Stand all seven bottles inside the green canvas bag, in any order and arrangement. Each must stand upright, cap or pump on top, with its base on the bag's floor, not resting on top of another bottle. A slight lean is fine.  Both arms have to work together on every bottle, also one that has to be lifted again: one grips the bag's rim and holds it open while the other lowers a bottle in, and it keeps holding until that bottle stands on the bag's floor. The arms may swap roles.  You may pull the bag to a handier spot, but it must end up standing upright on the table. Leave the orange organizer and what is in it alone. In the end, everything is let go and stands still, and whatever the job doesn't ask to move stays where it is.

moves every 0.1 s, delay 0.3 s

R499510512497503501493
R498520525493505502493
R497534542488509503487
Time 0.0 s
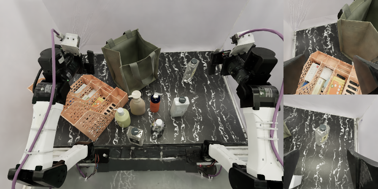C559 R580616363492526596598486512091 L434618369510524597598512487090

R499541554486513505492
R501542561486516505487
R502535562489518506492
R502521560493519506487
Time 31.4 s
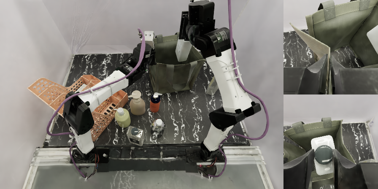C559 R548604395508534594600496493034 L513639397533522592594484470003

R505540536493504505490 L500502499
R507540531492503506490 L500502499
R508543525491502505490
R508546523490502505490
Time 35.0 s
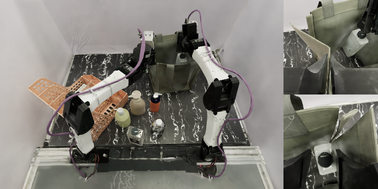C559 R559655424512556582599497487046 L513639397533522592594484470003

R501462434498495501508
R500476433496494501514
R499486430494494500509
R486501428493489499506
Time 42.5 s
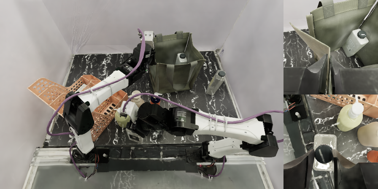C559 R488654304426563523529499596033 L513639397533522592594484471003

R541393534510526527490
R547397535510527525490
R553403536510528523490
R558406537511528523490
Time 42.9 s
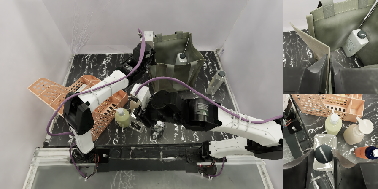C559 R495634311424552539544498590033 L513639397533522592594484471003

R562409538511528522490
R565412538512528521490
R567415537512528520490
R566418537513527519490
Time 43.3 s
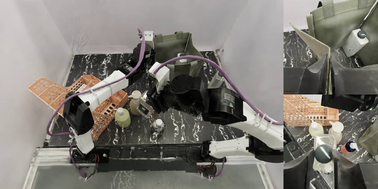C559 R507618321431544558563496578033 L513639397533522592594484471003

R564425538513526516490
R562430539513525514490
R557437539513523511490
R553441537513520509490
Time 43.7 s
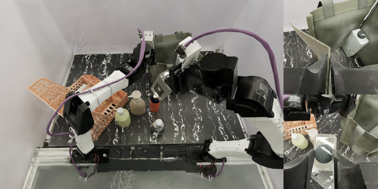C559 R525603334446537576581497559033 L513639397533522592594484471003

R544446531513516508490
R537449527513513508490
R526453517514508508490
R518455510514505508490
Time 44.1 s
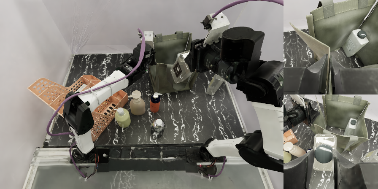C559 R544595350470535589594497533033 L513639397533522592594484471003

R510456502515502508490
R504454496516500508490
R502454495517499508490
R502454494517499508490
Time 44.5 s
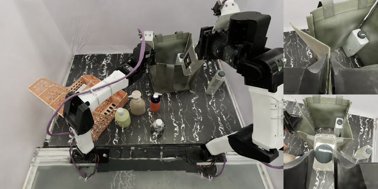C559 R553594358481538591598496522033 L513639397533522592594484471003

R502455495518500508490
R503455496518501508490
R503457497517501508490
R502458497516501508490
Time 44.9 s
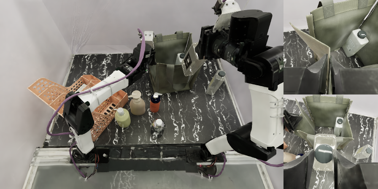C559 R553594358480539590597497523033 L513639397532522592594484471003

R502463498515501507490
R501472500512501505490
R499484504508501503490
R497494508503501501490
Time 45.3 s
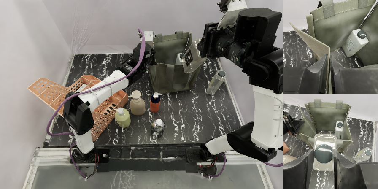C559 R553588357479532592597498523033 L513639397532522592594484471003

R496502511
R495507511
R495507509
R496504505
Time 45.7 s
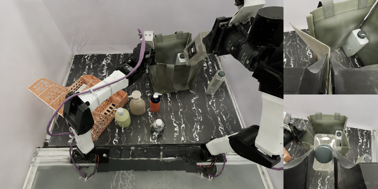C559 R555581355479521595598500521033 L513639397532522592594484471003

R499501501
hold
R501498497
R501498497
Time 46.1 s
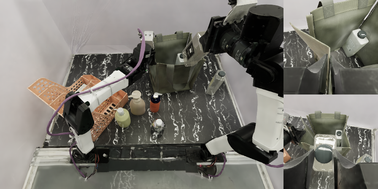C559 R554583357479524595598500521033 L513639397532522592594484471003

R498501510
R496504524
R492509543499499500490
R488515561
R484526569495498499490
R483530566495497499490
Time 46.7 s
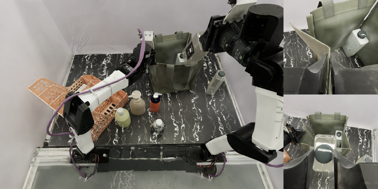C559 R554583360480523595598500521033 L513639397532522592594484471003

R484531556495497500490
R487531550495497500490
R489535548494497500490
R490541549493497500490
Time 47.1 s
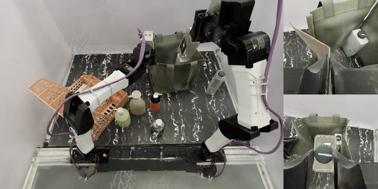C559 R550593380482531593598499519033 L513639397532522592594484471003

R491547548491498499490
R491549546490498499490
R491553541489498498490
R492554535488498498490
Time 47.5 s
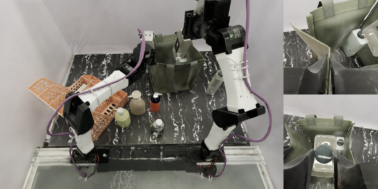C559 R547602394482536591598499520033 L513639397532522592594484471003

R494552527488498499490
R496550521487498499490
R498551515489498499490
R499555512490499499490
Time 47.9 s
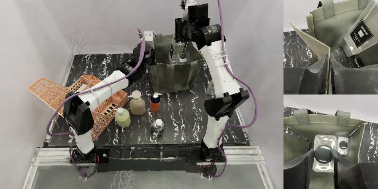C559 R544625410483550585598499520033 L513639397532522592594484471003

R502554505491499500490
R504552502493499500490
R509535501496499501490
R514519502
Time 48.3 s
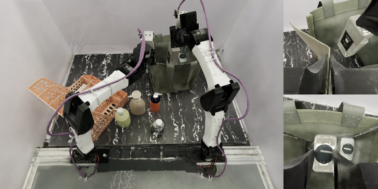C559 R542642417484559579598498520033 L513639397532522592594484471003

R516505502502499502490
R516503503503499502490
R511508500
R506512497
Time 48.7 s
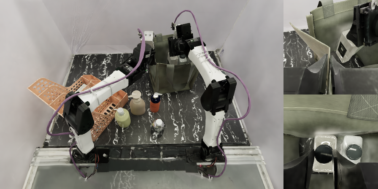C559 R544659420485565575598499520033 L513639397532522592594484471003

R502514494
R501515494
R501511492
R502511491497498501490
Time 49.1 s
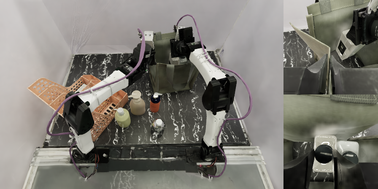C559 R547665423485563576598499520033 L513639397532522592594484471003

R502511489495498500514
R503512487494498500513
R503512486493498500513
R505518481490498499500
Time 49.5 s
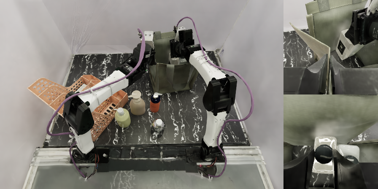C559 R546665425485559580598499520033 L513639397532522592594484471003

R506525477486499498500
R506527478486499498500
R504526481487500498500
R503512481488500498500
